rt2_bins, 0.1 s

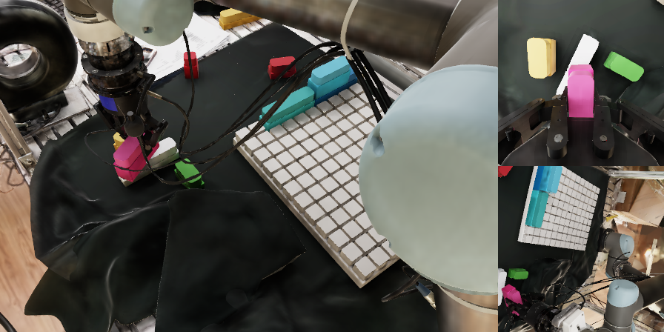R 644 205 96, 0 0 -100, -91 -41 0, 32. Camera 133 387 716, 45 -40 -80, -65 -76 2

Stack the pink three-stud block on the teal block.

0 125 93 133 128 128 114 255
